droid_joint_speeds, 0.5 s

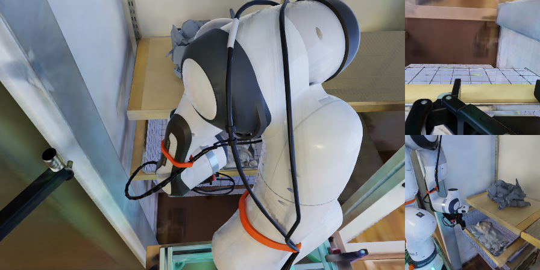R joints 21 5 6 -167 -5 177 34, 303 169 -137, 4 4 -100, 3 100 4, 88. Camera -155 154 704, 60 -6 -80, -10 -100 0

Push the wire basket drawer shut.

[0.72, 0.35, -0.70, 0.13, 0.25, 0.58, -0.14, 0.00]
